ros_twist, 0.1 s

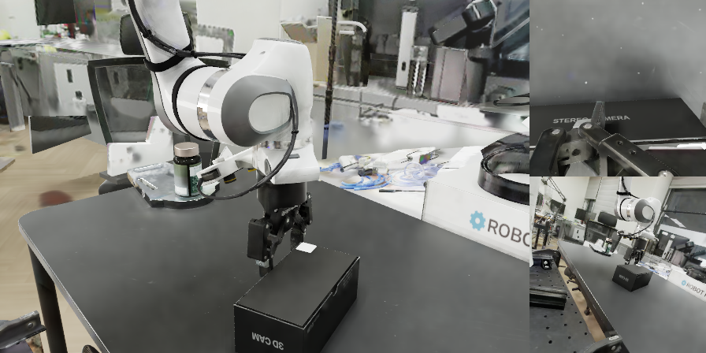R 513 81 50, 1 -1 -100, 96 27 1, 88. Camera 50 -404 449, 62 70 -35, 75 -66 0

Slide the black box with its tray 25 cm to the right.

twist: {linear: {x: 0.004, y: -0.182, z: 0.000}, angular: {x: 0.00, y: 0.00, z: 0.00}}
gripper: {position: 0.088}
